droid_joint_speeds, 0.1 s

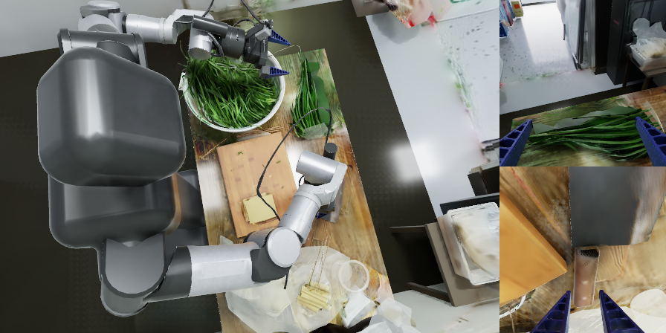R joints -73 -21 70 -54 -55 89 -102, 440 -171 74, 5 -31 -95, 89 -41 18, 30. L joints 18 51 5 -120 44 15 86, 440 332 252, 93 -23 -29, -25 -97 -1, 103. Camera 212 -190 1057, 5 23 -97, 98 -19 0

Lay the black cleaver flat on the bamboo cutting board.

[0.08, 0.01, -0.23, 0.46, -0.24, -0.45, -0.53, 0.59, 0.00, 0.00, 0.00, 0.00, 0.00, 0.00, 0.00, 0.00]
